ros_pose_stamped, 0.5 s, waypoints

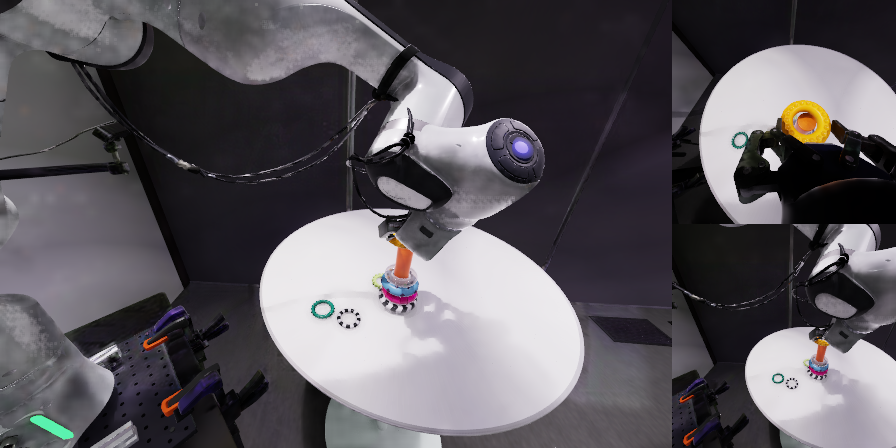R 643 -249 221, 46 55 -70, 78 -63 1, 87. Camera 196 -489 514, 60 64 -48, 73 -69 -1
pose: {position: {x: 0.6427, y: -0.2486, z: 0.2210}, orientation: {x: -0.832, y: -0.397, z: -0.351, w: 0.163}}
gripper: {position: 0.0867}

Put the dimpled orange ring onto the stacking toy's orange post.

pose: {position: {x: 0.6508, y: -0.2506, z: 0.2216}, orientation: {x: -0.837, y: -0.391, z: -0.346, w: 0.161}}
gripper: {position: 0.0462}
